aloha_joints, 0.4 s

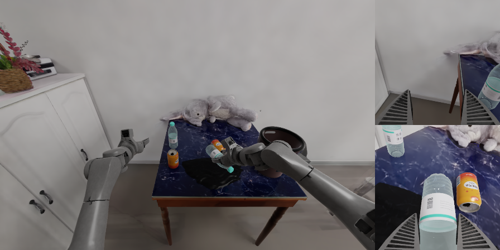R joints -31 -44 -30 -111 48 -58 -13, 634 -156 93, 66 23 -71, 47 -87 15, 68. L joints 49 4 -8 -116 -13 54 7, 685 314 171, 88 9 -46, 14 -99 9, 92. Base. Camera 48 28 696, 84 0 -54, 0 -100 0
[0.857, 0.062, -0.140, -2.022, -0.228, 0.950, 0.122, 0.76, -0.546, -0.761, -0.532, -1.938, 0.840, -1.013, -0.225, 0.57, 0.000, 0.000, 0.000]

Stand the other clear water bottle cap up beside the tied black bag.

[0.857, 0.062, -0.140, -2.022, -0.228, 0.950, 0.122, 0.77, -0.216, -0.871, -0.966, -1.896, 0.448, -0.888, 0.135, 0.53, 0.000, 0.000, 0.001]
